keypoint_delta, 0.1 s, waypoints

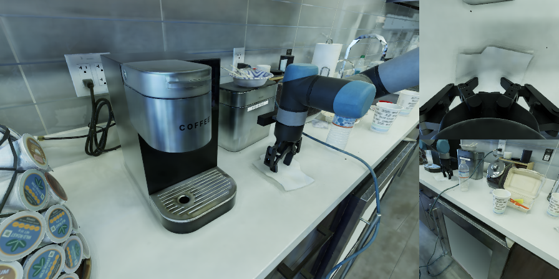R 225 370 515, 0 100 0, 80 0 60, 60. Camera 378, 0 47 88, 100 -1 0

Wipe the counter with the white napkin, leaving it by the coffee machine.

R526499518503500501496500496
